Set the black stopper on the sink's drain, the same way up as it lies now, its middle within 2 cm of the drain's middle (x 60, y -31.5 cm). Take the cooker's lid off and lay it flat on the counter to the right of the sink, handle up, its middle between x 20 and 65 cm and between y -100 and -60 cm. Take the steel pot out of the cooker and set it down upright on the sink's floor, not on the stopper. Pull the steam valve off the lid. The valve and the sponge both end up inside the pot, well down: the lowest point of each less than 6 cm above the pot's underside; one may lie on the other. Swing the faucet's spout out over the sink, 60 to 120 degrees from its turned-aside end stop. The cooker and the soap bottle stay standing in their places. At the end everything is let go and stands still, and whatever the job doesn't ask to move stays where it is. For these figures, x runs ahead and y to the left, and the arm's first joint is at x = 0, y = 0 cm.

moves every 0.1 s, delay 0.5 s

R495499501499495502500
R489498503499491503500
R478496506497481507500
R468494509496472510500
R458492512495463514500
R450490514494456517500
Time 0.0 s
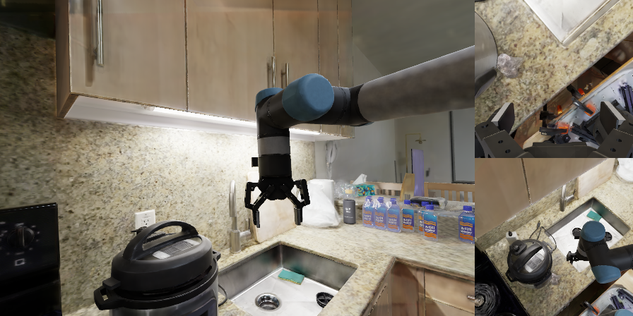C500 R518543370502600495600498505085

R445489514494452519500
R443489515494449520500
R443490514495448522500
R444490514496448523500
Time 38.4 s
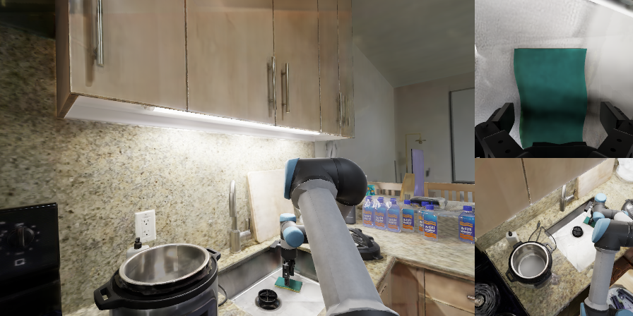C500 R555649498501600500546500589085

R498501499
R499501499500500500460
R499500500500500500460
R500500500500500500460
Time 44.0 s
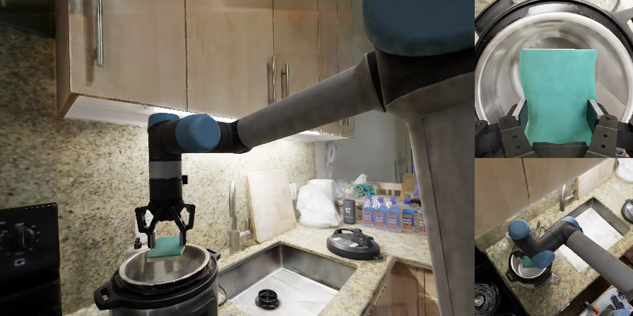C500 R453555376500600500599500514056

R501510500
R501520500
R501540500
R501557500
R502572500
R502582499
R503582499
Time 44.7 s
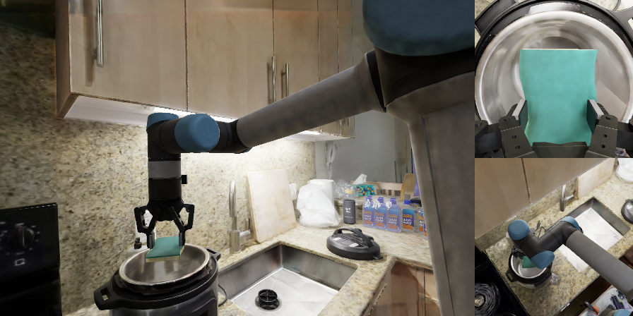C500 R453556375500600500599500514056

R503579499
R503565499
R502553499
R502536500500500500522
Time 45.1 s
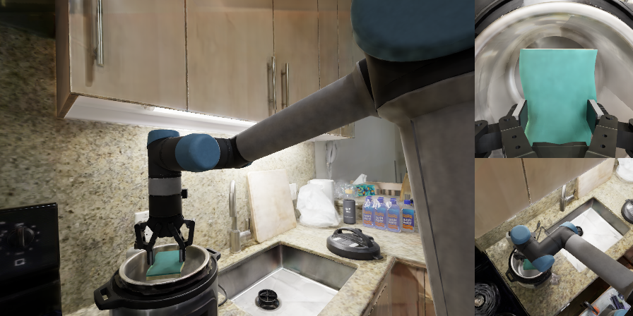C500 R453567375500600500599500514056

R502522500500500500522
R502513500500500500522
R502507500500500500522
R502504500500500500521
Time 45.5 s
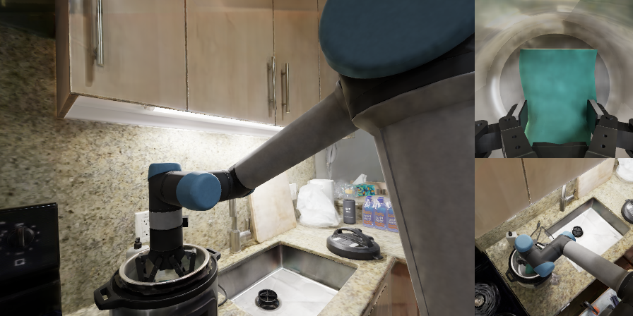C500 R453586375500600500599500514056

R501503500500500500508
R501502500
hold
hold
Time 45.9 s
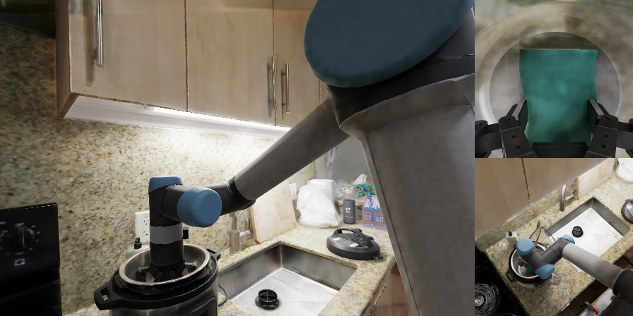C500 R453591375500600500599500514063

hold
hold
hold
hold
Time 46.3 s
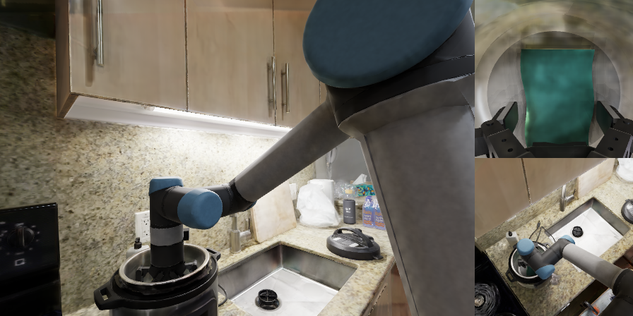C500 R454592375500600500599500514078

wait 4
R500490500
R500480500
R501459501500500500492
R501440501500500500492
R505425502500500498479
R508415502501500497479
R515420502502500490476
R521427503503500485479
R525441503504500479483
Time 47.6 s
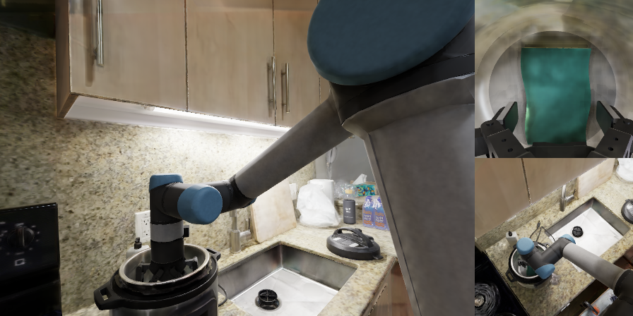C500 R454588375501600500599499514078

R527453503504500476488
R523465503504500478491
R519474502503500481494
R513483502503500487500
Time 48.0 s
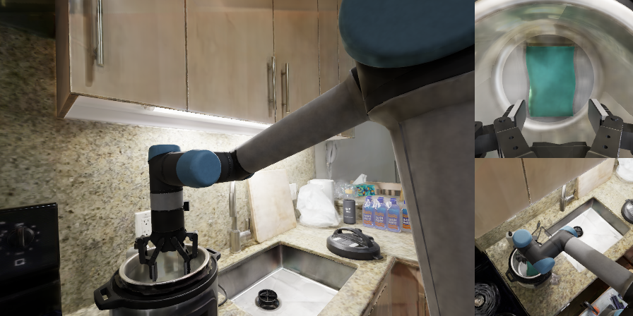C500 R456571376504600500599496514060

R507490501502500492500
R504494500501500496500
R501497500
hold
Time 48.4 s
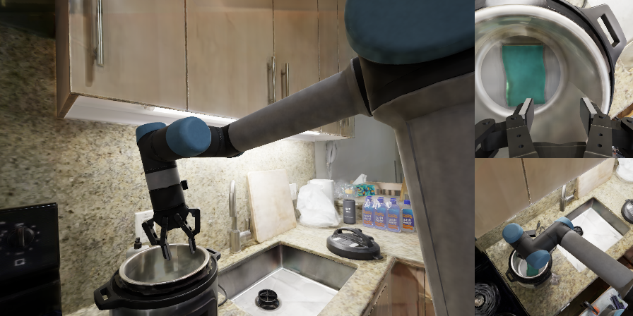C500 R462558377524597503596476513045

hold
hold
hold
hold
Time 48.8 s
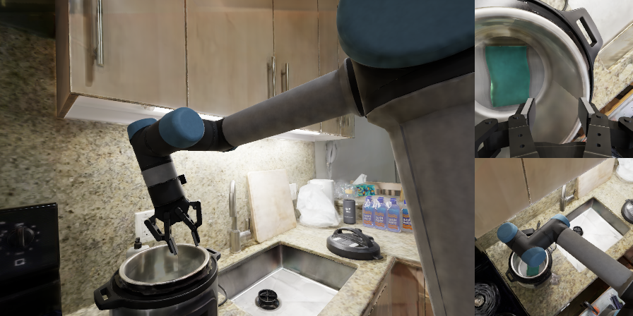C500 R464556377530595504594469513044

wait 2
R504502500501500497500
R508504501501500494500
R515507502502500488500
R520510503503500482500
R523512503503500480500
R524513503503500480500
R525516503502500484500
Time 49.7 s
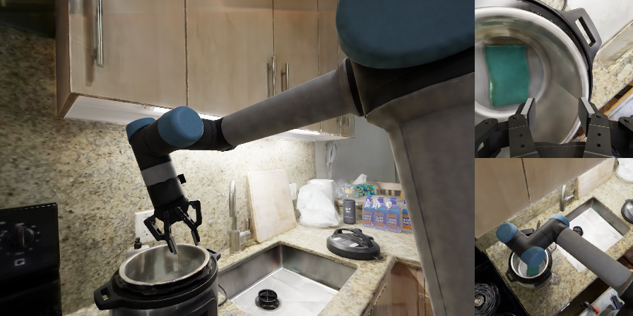C500 R464555377531595504594468513044

R525520503502500488500
R522521503501500492500
R520521503500500495500
R514516502
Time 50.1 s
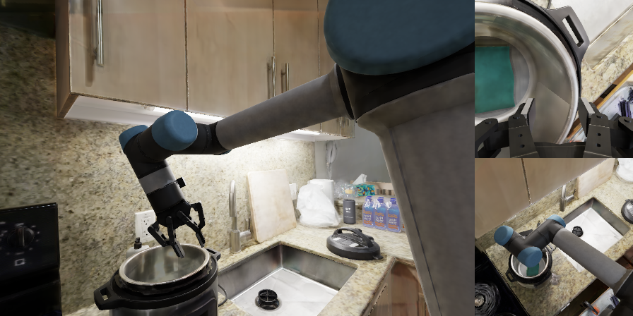C500 R469557377543590506589457512044

R510511502
R506506501500500499460
R504503501500500500460
R503501501500500500460
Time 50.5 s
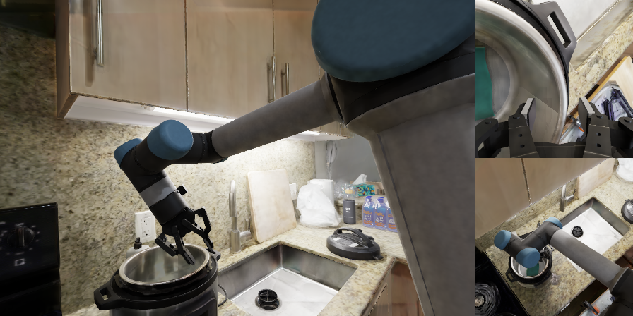C500 R474561378553585507584447512044

R503500501
R502500501500500500465
R501499500500500500478
R501499500500500500478
